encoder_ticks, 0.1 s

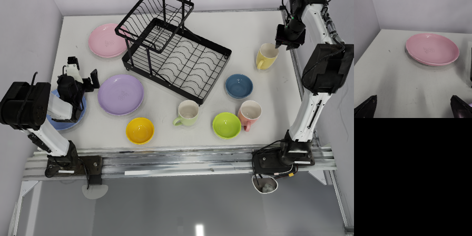R joints -4 117 106 -71 1 11, 425 -433 151, 14 -3 -99, 25 97 1, 42. L joints -4 97 16 61 -3 -4, 379 383 92, 94 -2 -34, 0 -100 4, 95. Camera -240 3 1009, 40 0 -92, -4 -100 -2
1998,3377,3258,1237,2054,2173,42,2003,3150,2231,2739,2017,2003,95

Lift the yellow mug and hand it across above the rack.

1991,3402,3273,1228,2047,2178,42,2003,3150,2231,2739,2017,2003,95
